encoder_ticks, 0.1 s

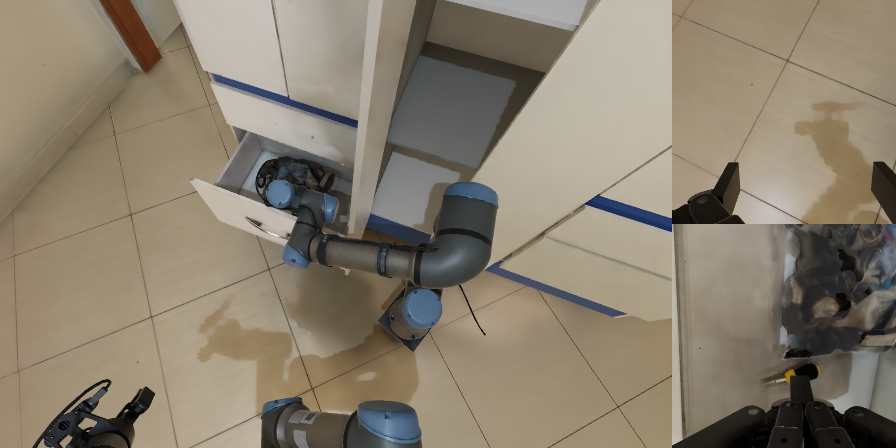R joints -66 -93 -111 -66 68 -1, 533 -326 241, 16 -35 -93, 38 -85 38, 1. L joints -45 -53 -111 -84 71 40, 372 371 475, 49 2 -87, 2 -100 -1, 88. Camera 81 4 1301, 27 -30 -91, -74 -67 0
1293,990,786,1299,2821,2037,1,1539,1445,786,1097,2853,2500,88

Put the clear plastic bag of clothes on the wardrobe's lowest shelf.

1298,991,784,1296,2821,2042,0,1539,1445,786,1097,2853,2500,88
